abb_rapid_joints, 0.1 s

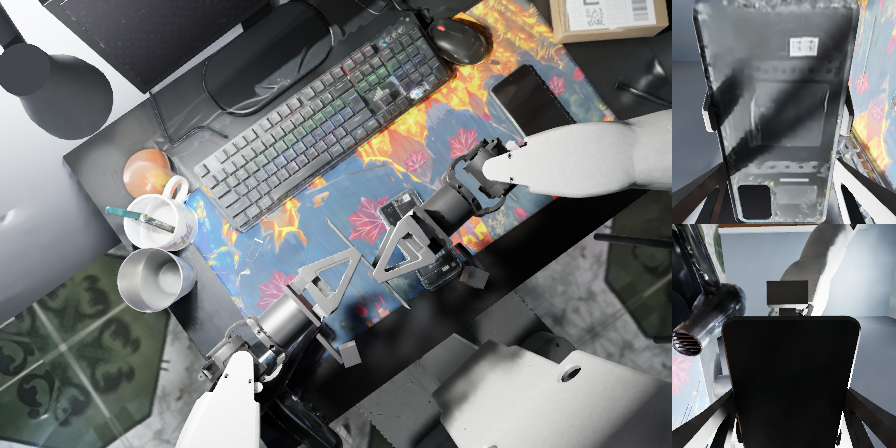R joints -10 -51 54 109 65 38 -21, 339 9 179, -1 100 0, 2 0 100, 73. L joints 27 56 -71 -105 -59 -34 -28, 377 25 179, 1 -100 -2, -1 2 -100, 73. Camera 387 44 904, 5 -5 -100, -67 -74 0
T_ROB_R: MoveAbsJ [-9.5,-51.1,53.9,109.1,64.5,37.5,-20.9], vmax, fine, tool0;
T_ROB_R: g_MoveTo 73.1;
T_ROB_L: MoveAbsJ [27.2,56.3,-71.0,-105.1,-59.5,-33.6,-28.2], vmax, fine, tool0;
T_ROB_L: g_MoveTo 73.1;

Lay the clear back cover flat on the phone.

T_ROB_R: g_MoveTo 67.1;
T_ROB_L: g_MoveTo 69.4;
